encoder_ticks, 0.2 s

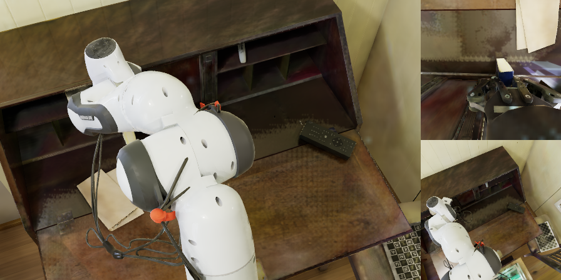R joints -3 29 11 -103 -12 137 13, 670 66 95, 9 -3 -100, -3 100 -3, 31. Camera -158 84 1198, 53 -17 -83, -32 -95 -1
2008,2381,2169,872,1914,3609,2194,31

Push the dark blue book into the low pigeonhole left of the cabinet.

2021,2410,2165,906,1910,3608,2215,0
